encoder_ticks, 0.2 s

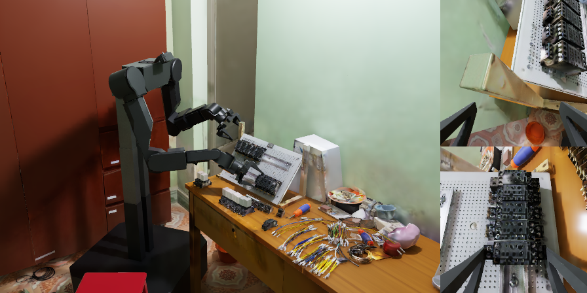R joints -21 0 28 -75 -77 -35 -2, 558 -48 82, 87 15 -47, -33 -53 -78, 69. L joints -5 -19 -5 125 2 -14 -66, 373 216 205, 78 -3 -62, -35 -85 -39, 99. Camera 970 -1741 874, -31 89 -34, 94 33 0
1810,2049,2372,1200,1172,1648,2030,69,1992,1827,1987,3469,2070,1889,1302,99

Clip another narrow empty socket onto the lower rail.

1809,2048,2373,1201,1170,1638,2037,55,1992,1827,1987,3469,2070,1889,1302,99
